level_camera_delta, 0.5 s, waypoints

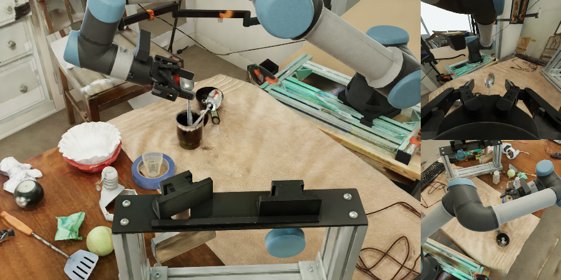R -47 710 999, 91 40 6, 7 0 -100, 76. Camera 910, 0 67 75, 100 0 0

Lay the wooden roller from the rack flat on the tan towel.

R473504347517553528501
